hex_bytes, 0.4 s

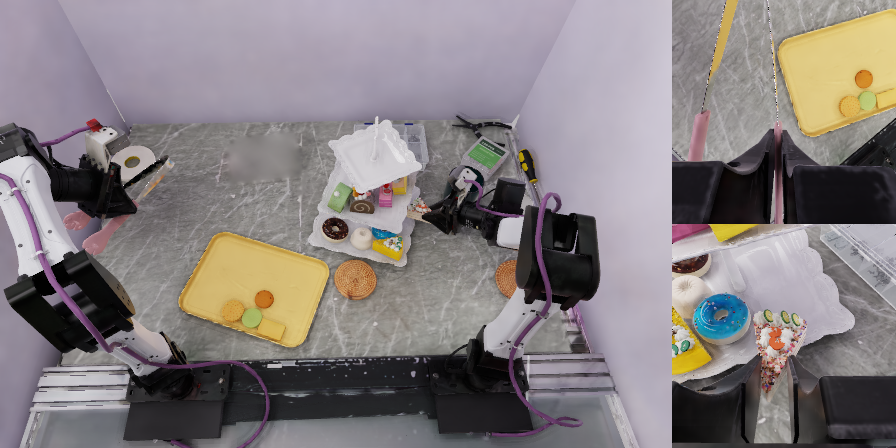R 237 861 568, -80 29 52, 55 1 84, 22. L -382 684 460, 51 72 48, 80 -17 -58, 5. Camera 941, 1 85 53, 100 -2 0

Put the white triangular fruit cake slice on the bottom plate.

80083D8EB8038217E6FFF800800800800800800FFF
